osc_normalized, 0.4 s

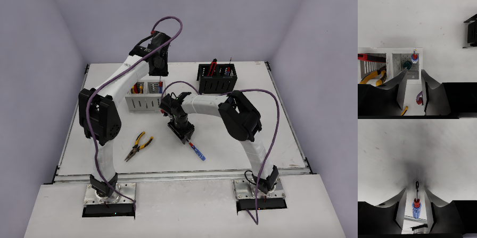R 239 -13 13, -1 -1 -100, 60 -80 0, 32. L 468 102 227, 70 -2 -72, -3 -100 0, 24. Camera -172 47 858, 53 -3 -85, -3 -100 2

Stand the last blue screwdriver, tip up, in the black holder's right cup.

[0.001, -0.006, 0.126, -0.002, 0.010, 0.007, 1.00, 0.000, 0.000, 0.000, 0.000, 0.000, 0.000, 0.46]
